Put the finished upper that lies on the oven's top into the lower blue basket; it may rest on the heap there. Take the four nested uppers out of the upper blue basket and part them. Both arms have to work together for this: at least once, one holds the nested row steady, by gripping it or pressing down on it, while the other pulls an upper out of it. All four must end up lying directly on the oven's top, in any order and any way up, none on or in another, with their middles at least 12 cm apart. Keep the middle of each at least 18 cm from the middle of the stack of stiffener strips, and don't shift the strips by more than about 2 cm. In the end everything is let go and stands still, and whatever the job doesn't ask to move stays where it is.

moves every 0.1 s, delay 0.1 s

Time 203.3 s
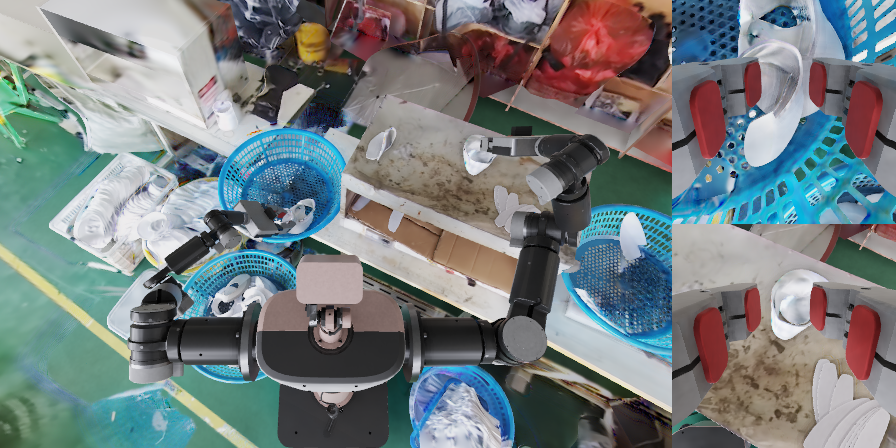C562 R614706428500574567600500500050e630685348 L451833436544579543556513418048e374756341

R500500500500500500505 L501502500
L501502501
L501502501
L500502500
L500502500
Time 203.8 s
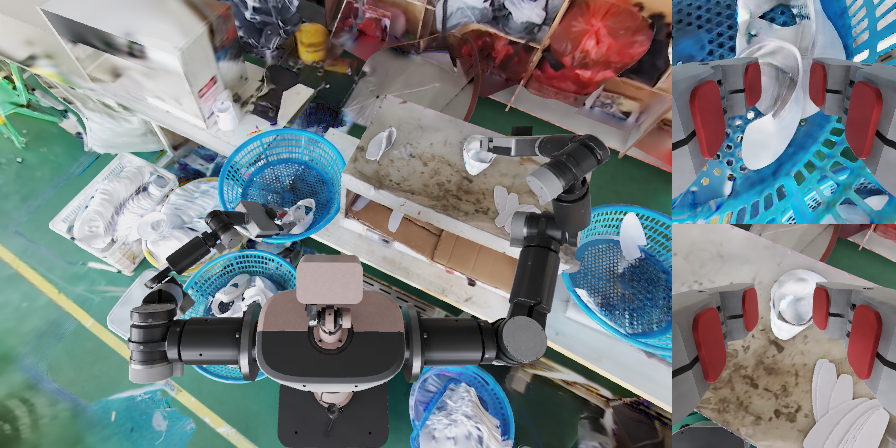C562 R614706428500574567600500500054e630685348 L452834437544579543556513418048e375756342

hold
hold
hold
hold
hold
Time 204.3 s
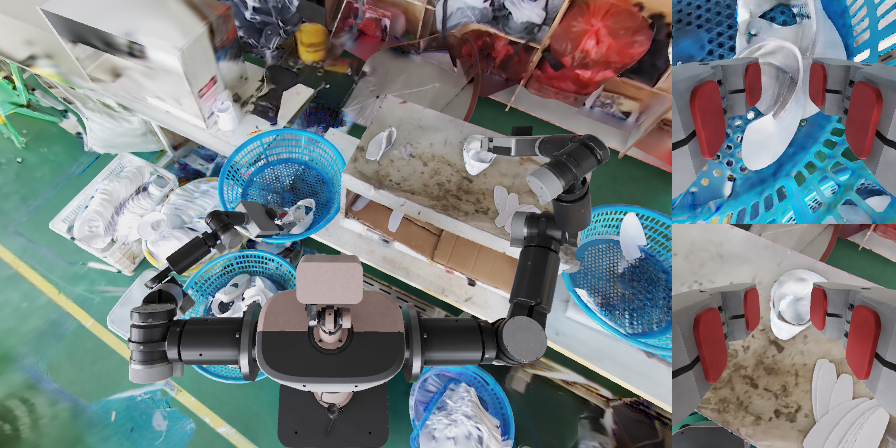C562 R614706428500574567600500500050e630685348 L452835437544579543556513418048e375756342

R500500500500500500505
hold
hold
hold
hold
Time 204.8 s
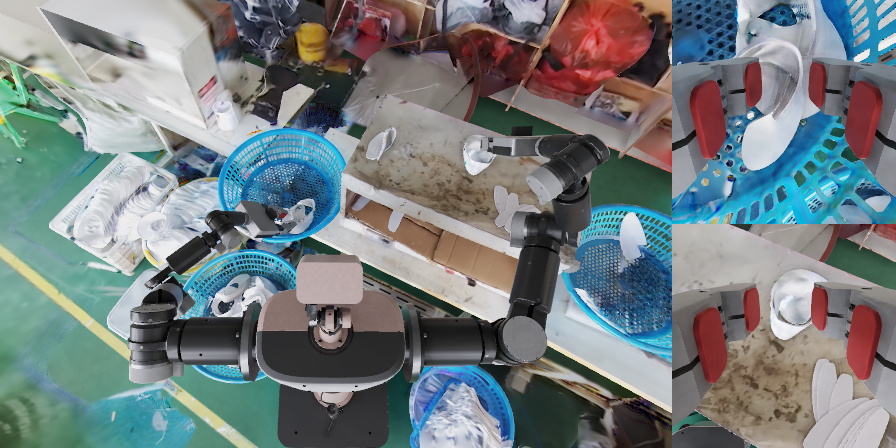C562 R614706428500574567600500500052e630685348 L452835437544579543556513418047e375756342

hold
hold
R500500500500500500506
hold
hold
